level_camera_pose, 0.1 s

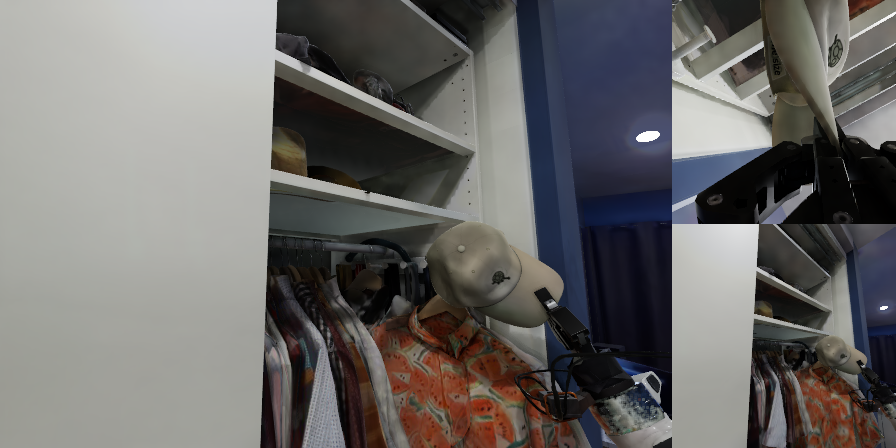R 379 31 646, -36 -87 32, -37 -19 -91, 4. Camera 821, 0 -16 99, 100 0 0
R595508411464413532463481409004

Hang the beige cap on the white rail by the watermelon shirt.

R598508411471409531455485412000
